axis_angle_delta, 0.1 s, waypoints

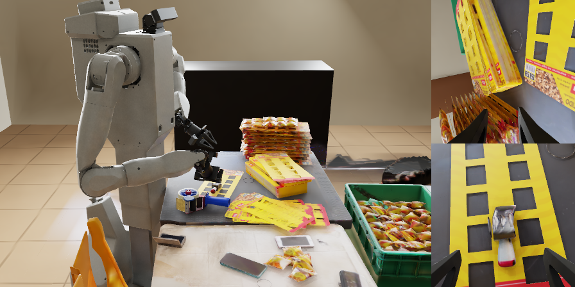R 319 74 69, 4 67 -74, 100 -5 0, 79. L 249 288 158, 84 2 -54, -54 -2 -84, 29. Camera 943 -1667 922, -31 89 -34, 94 33 0

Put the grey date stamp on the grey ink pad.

right position: 0.1 0.6 -0.5; rotation: 0.79 -0.61 0.02 0.5; gripper: 8.0
left position: 0.0 0.1 0.1; rotation: -0.62 -0.41 0.66 0.2; gripper: 3.0
